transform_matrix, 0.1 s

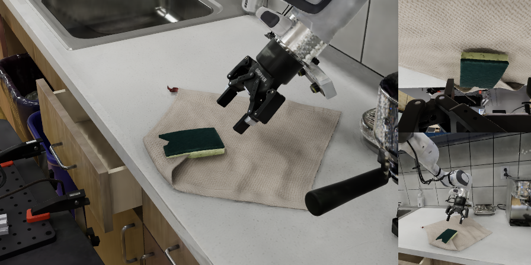R 497 -151 250, -63 20 -75, -23 -97 -6, 88. Camera -75 -1007 858, 43 73 -53, 86 -51 0
matrix: 0.738 -0.234 -0.633 0.497 -0.136 -0.970 0.200 -0.151 -0.661 -0.062 -0.748 0.250; gripper: 0.088

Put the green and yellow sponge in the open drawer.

matrix: 0.704 -0.271 -0.657 0.500 -0.198 -0.962 0.186 -0.147 -0.683 -0.001 -0.731 0.261
